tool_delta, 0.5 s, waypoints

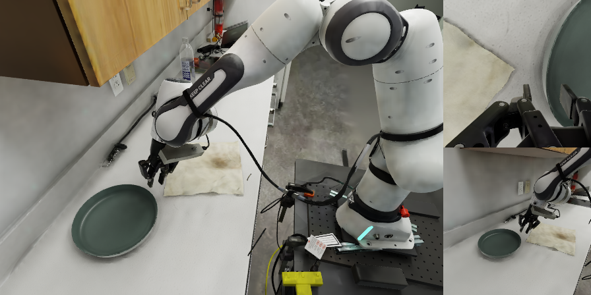R -216 605 513, -29 92 -25, -68 -38 -62, 36. Camera 870, 0 66 75, 100 0 0

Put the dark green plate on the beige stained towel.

R489510513499502499499
